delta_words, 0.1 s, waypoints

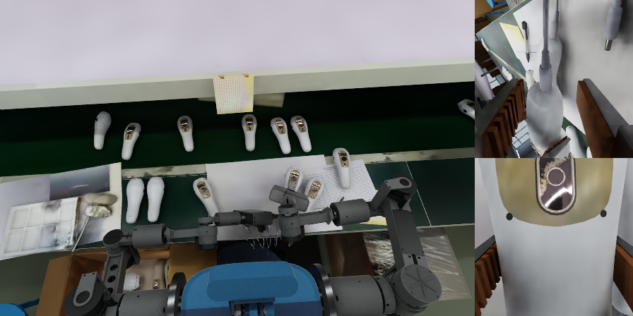R 190 1029 366, 19 85 48, 93 0 -36, 51. L 123 1029 271, 83 52 18, -55 78 30, 30. Camera 1124, -2 89 46, 100 2 0

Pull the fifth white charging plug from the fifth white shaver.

R right 0 tipaway 0 close 41 L right 3 up 2 tipaway 0 close 1
